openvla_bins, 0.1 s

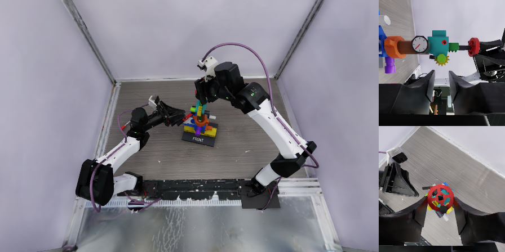R 56 -141 736, -53 -34 78, 78 -56 28, 55. L -34 -58 810, 86 -46 23, -3 -49 -87, 32. Camera 956, -3 -49 -87

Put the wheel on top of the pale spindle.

128 129 129 128 128 128 42 128 128 128 128 128 128 93
